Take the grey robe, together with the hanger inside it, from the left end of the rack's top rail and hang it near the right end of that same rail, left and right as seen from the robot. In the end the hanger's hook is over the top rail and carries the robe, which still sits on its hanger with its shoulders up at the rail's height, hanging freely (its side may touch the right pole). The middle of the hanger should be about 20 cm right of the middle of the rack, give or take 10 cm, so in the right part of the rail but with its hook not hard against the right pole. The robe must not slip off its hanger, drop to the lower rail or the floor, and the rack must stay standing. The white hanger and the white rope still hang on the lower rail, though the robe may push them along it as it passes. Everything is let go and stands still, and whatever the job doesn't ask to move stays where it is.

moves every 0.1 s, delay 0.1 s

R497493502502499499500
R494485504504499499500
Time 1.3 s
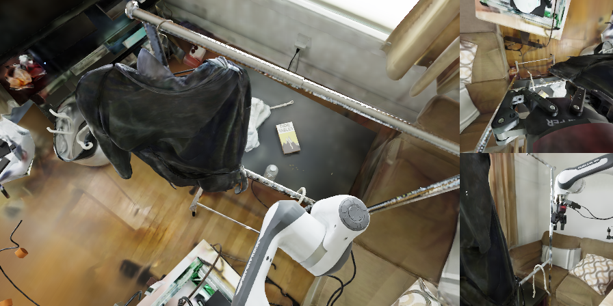C572 R549755275484599504418484555088e489681175

R487467510510497498494
R480451515515495497494
R473437519519494496492
R469429520521493495500
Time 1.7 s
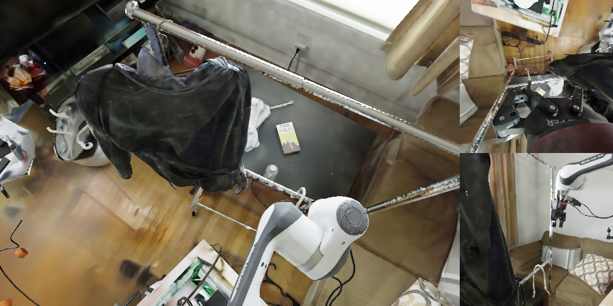C572 R546747278485598512417482552081e487682172

R467427522523493495492
R467428523523493495495
R468430524523492495492
R468431525522492495500
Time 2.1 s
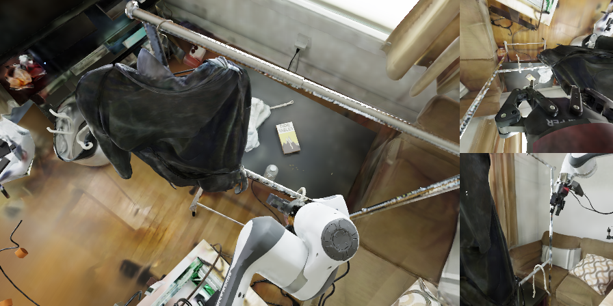C572 R537726285489594532412476542072e483685163

R468432527522492495492
R467432528522492495495
R466433530522492495492
R466433530522492495500
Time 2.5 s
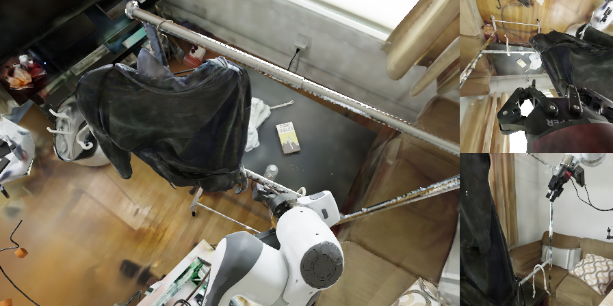C572 R527705292491586551408473529063e481687157

R465434531522492495492
R465434532522492495495
R464435534521492496492
R463436535521492496500
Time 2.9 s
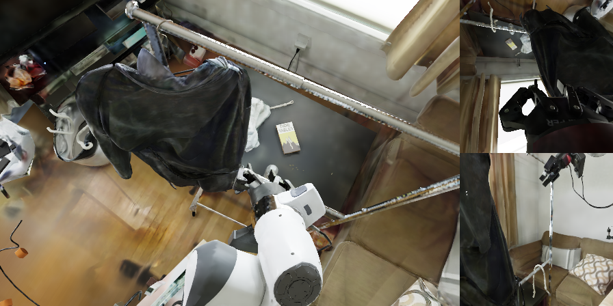C572 R516685301492573568405473517054e481688155

R462438537521492496492
R461439540521492495500
R460442543521492495495
R459444546521492495500
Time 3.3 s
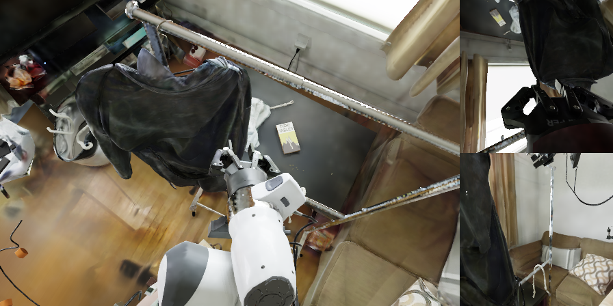C572 R504667311490557582403476505045e482688156

R457447549521492495500
R456449551521492496500
R463459546518493496500
R471469538514494497500
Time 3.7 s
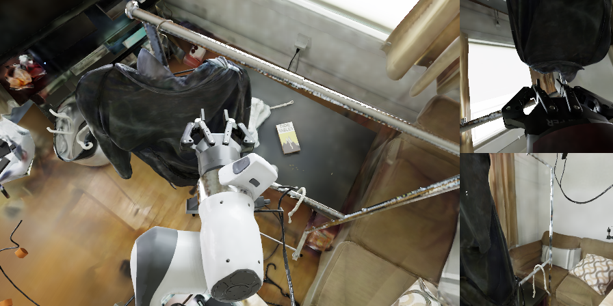C572 R491652323487539591402482493044e484685161

R480476530511495498500
R485480524509496499500
R487483519507496499500
R490486515506497499500
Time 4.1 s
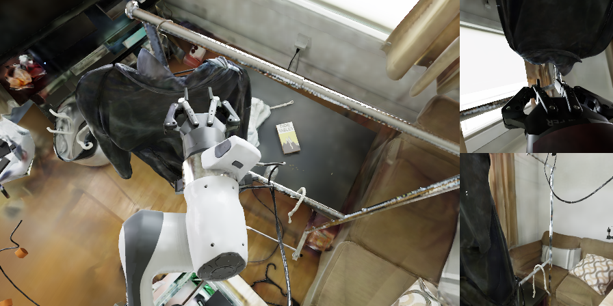C572 R485647331484530594402485488044e486683167

R491488513505497499500
R492489512505498499500
R491490512505498500500
R491491513504498500500
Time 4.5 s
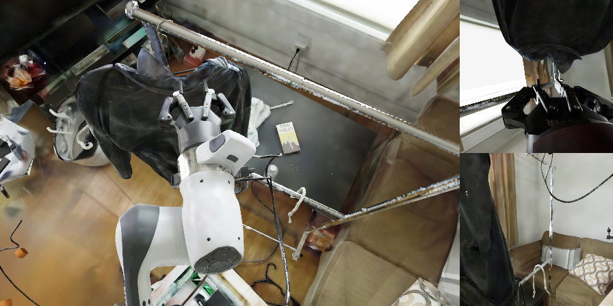C572 R482645334483526595402487486044e487682169

R491491513504498500500
R493492511504498499500
R496492509503498499500
R497494507503498500500
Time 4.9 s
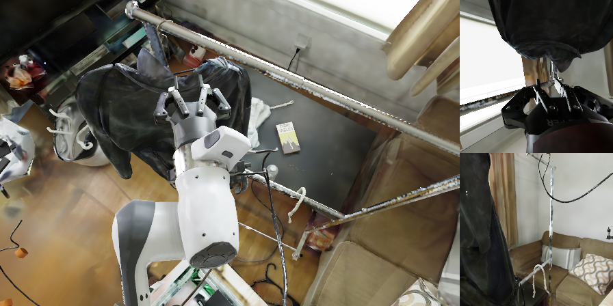C572 R480644336483524595402488485044e487682171

R498494506
R498494505
R499495504
R499496504
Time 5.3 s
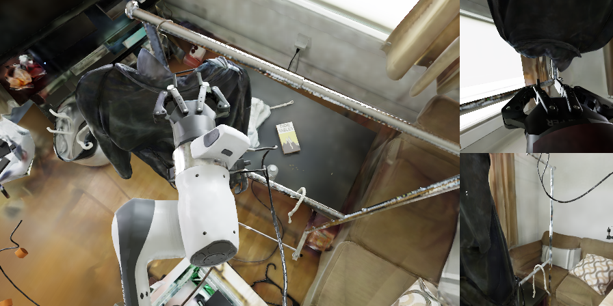C572 R480643336482523596402488484044e487682171

R500497503
R500498502
hold
hold
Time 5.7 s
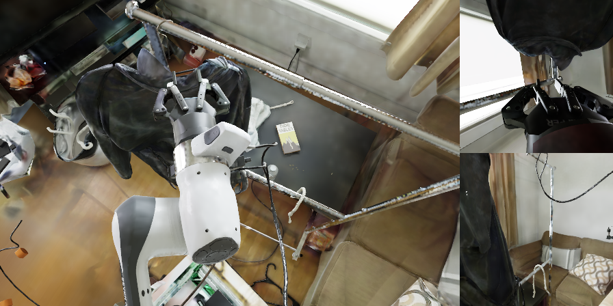C572 R480642337481522596402488483044e488681172

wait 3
R495501505
R489502511
R481503523500500500494
R475505533499501500494
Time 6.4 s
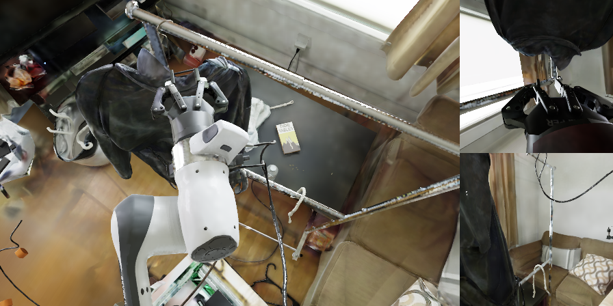C572 R478642339480522596402488482043e488681174

R483504529
R488503534499503500496
R493502535
R496500529
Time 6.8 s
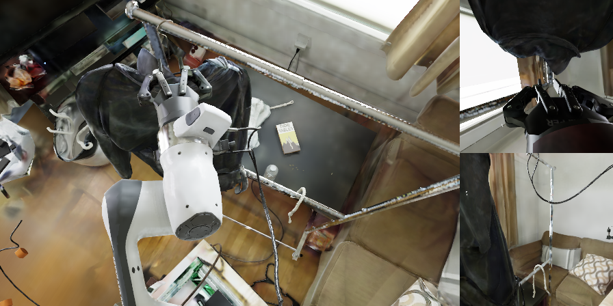C572 R471644347479522595403488481035e488680181

R497501529
R499501527
R499501525
R500501522
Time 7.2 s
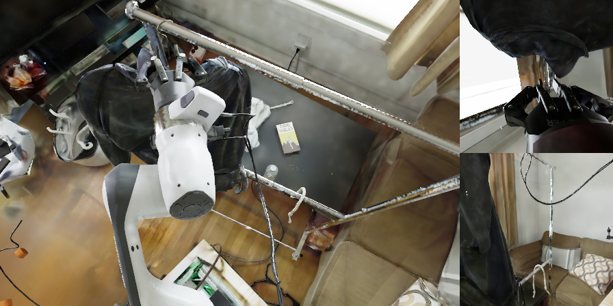C572 R469646355479522595402488482033e489680188

R501500519
R501500516
R502499513
R502501511
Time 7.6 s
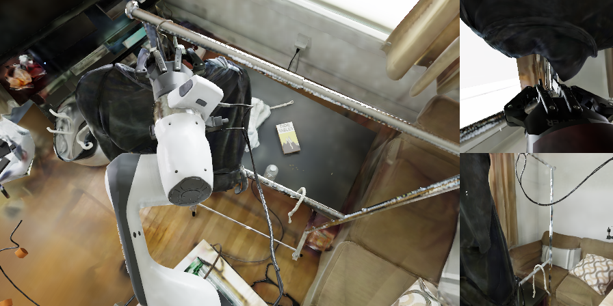C572 R468646360479522595402488482033e490680193

R502502510
R502503508
R503503505500502500490
R503502503500502500490
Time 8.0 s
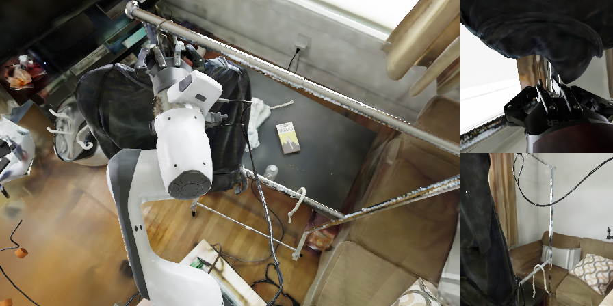C572 R467647362479522595402488482032e491680196

R503501502500502500486
R503501501500502499493
R503501500499502499479
R502501500499502499484
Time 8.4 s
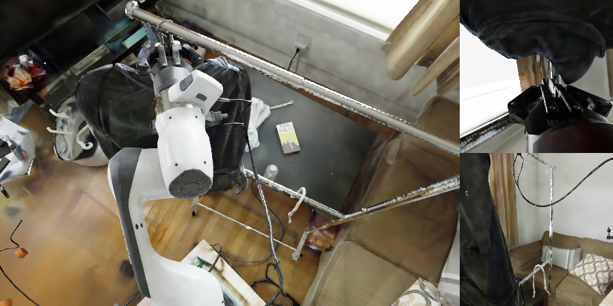C572 R468647363479522595402488482014e491680196

R503501500499502500487
R502500499499502500495
R502500499499501500495
R502500499499501500495
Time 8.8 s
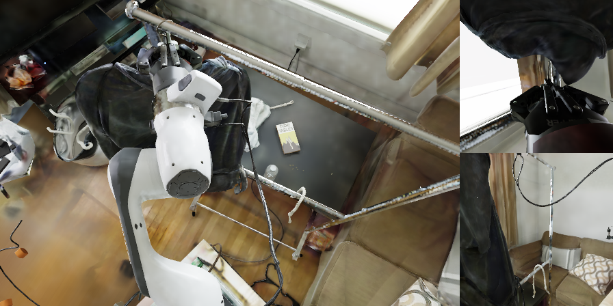C572 R468647363481522596402488483005e491680196

R502500498
R502500498
R502500498
R502500498
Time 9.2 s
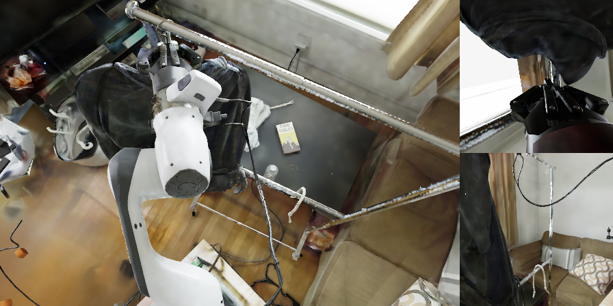C572 R468647363481522596402488483005e491680196

R502500498
R502500499
R502500499
hold
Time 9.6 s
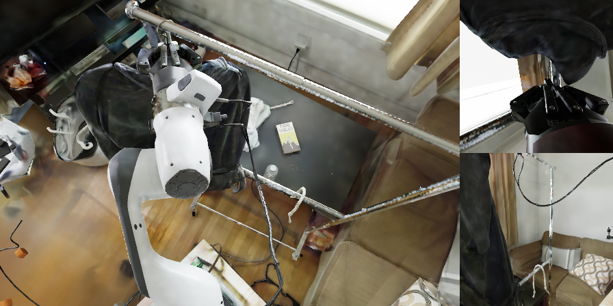C572 R468647363481523596402488483005e491680196

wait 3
R500496500
R500492500
R500492500
R499492500
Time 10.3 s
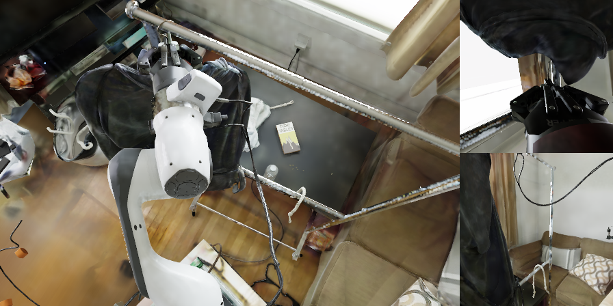C572 R468647362481524595402488484005e491680196

R499492500
R499492500
R499492500
R499492500
R499492500
R498492500
R500493499
R503493497
R509494494
R514494490
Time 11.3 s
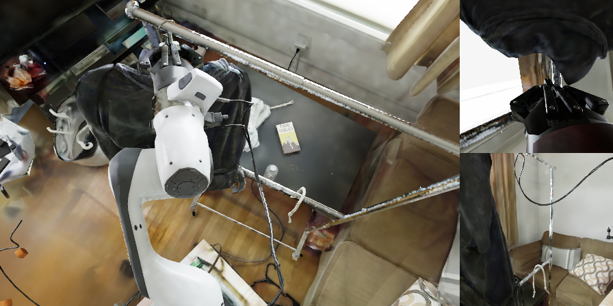C572 R469647362482524595402488484005e491680196

R522495485
R526496480
R532497475503499500495
R536497472503499499495
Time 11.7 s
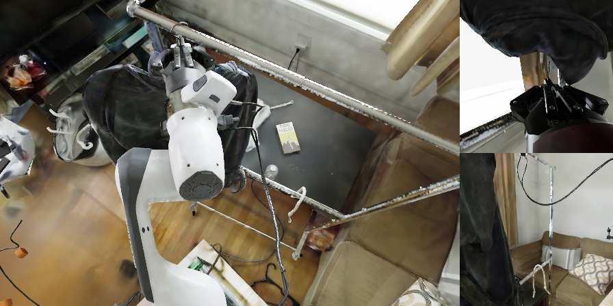C572 R476647360482525595402487485005e491680194

R526497476503499499495
R527497475503499499495
R529496474503498499495
R522496477503498500495
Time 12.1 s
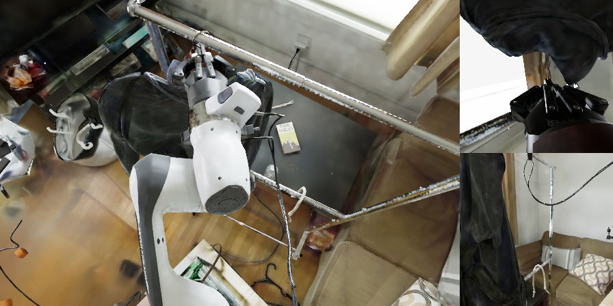C572 R487647355483525595402488486005e491679188

R526496476503498500495
R529496475503498500495
R522496479503497501495
R526496477503498501495
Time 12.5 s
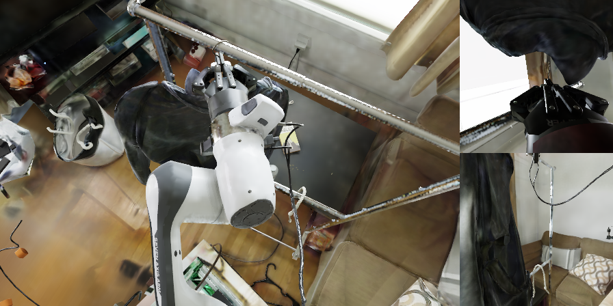C572 R497648350483525595402488486005e492680183

R528495476503497501495
R521495479503497501495
R524495478504497501495
R526494477504497501495
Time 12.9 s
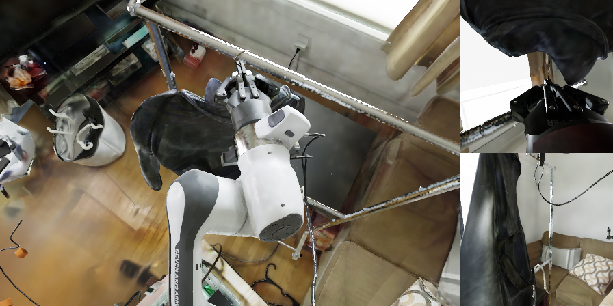C572 R507648344483526595402488486005e493680179

R520495481504497501495
R523494480504498501495
R526494479504497501495
R519494482504497501495
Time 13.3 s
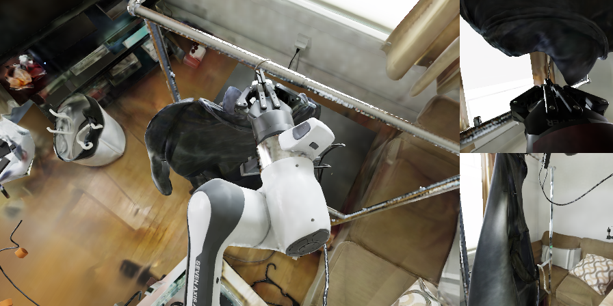C572 R517648339484526595402488487005e494680176

R523494481504497501495
R525494480504497501495
R518494483504497501495
R521493482505496501495
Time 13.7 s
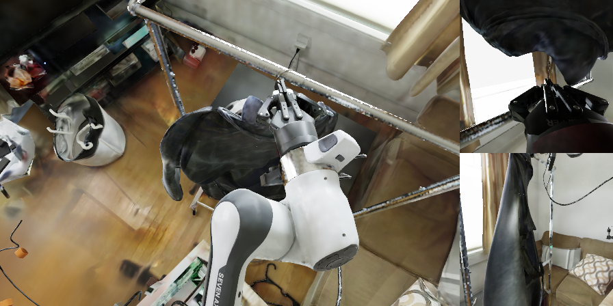C572 R527648334484526595401489487005e495680174

R524493481505496501495
R518493485505496502495
R521492484505497502495
R523492483505496502495
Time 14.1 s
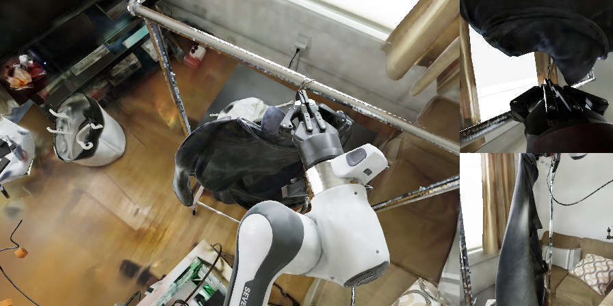C572 R537648328485526595401489487005e496681172

R517491487505496501495
R521491485505496501495
R524492485505496501495
R518492488505495500495
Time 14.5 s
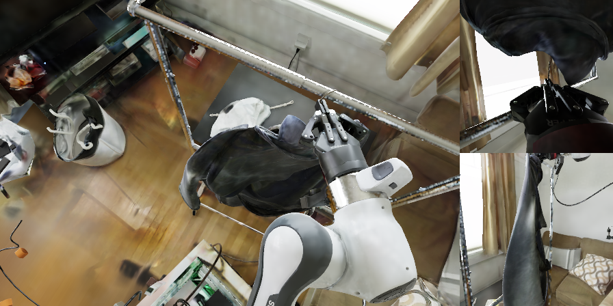C572 R546648323485526595401488488005e497681170

R522492487505495500495
R525492487504495500495
R519492491504496501495
R523491490504496501495
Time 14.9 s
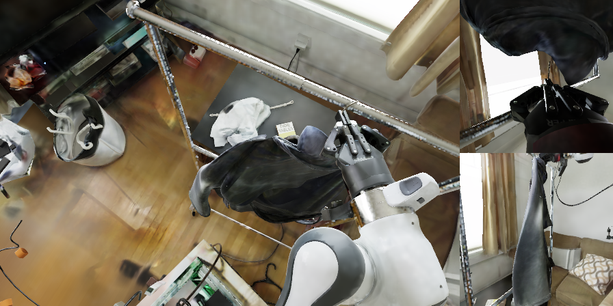C572 R556648317485526595402488487005e499681169

R526491490505496501495
R520492494505496501495
R522492494505496501495
R521492496504496500495
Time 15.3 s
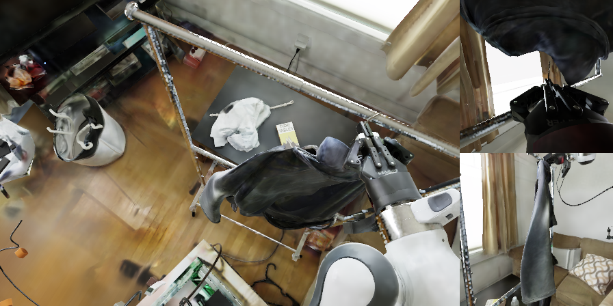C572 R565648311485526595402488488005e501681169

R519492497504496500495
R518492498504496500495
R515492500505496500495
R512492502505496499495
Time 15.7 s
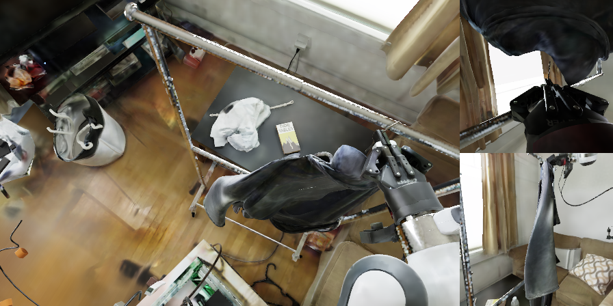C572 R572648307484526595402487487005e503681170

R508492504505496499495
R505493506505496499495
R504495507505496500495
R504496507505496500495
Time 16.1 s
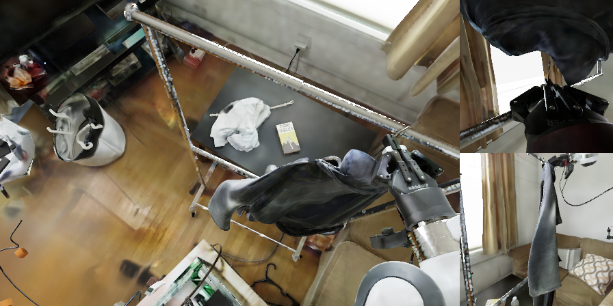C572 R576648305484526595402487487005e504681171

R502496507505496500495
R500499508505497500495
R498501509504497500495
R497501509504497500495
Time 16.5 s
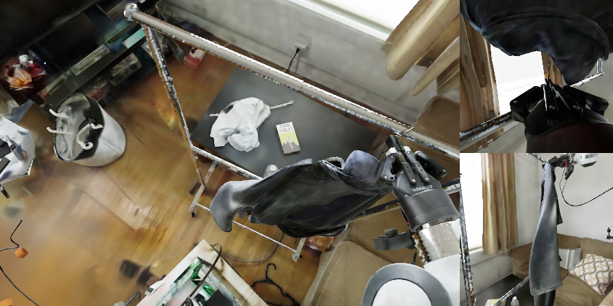C572 R577648305484526595402487487005e504681172

R497501509504497500495
R497501509504497500495
R497501509504497500495
R497501509504497500495
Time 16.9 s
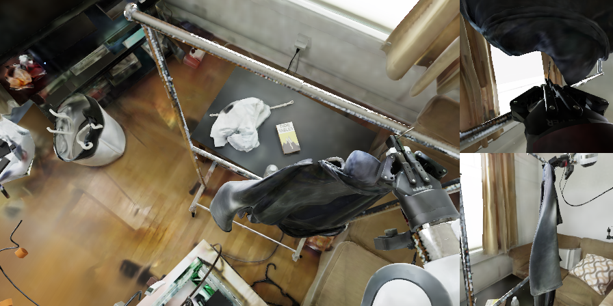C572 R578648305484526595402487487005e504681172

R497501508504497500495
R497501507503498500495
R497501505
R497501504
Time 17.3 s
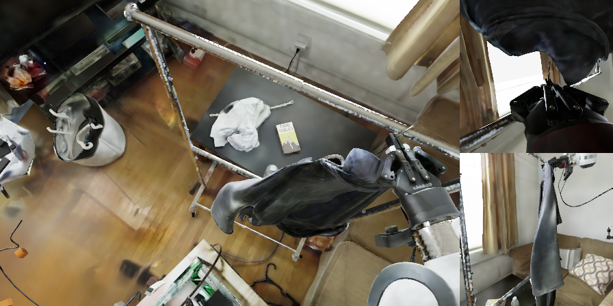C572 R577648306481523596402488484005e505681172

R498501503
R499501502
hold
hold
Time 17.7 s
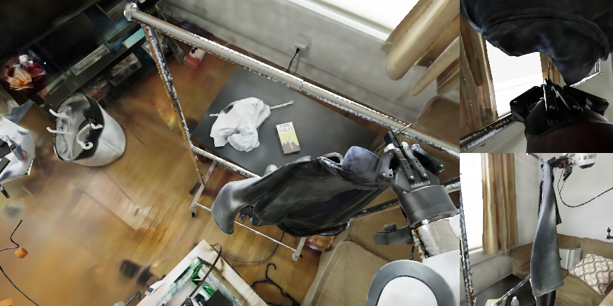C572 R577648307481522596402488483005e505681172

hold
hold
hold
R500501499500500500527
R500501499500500500527
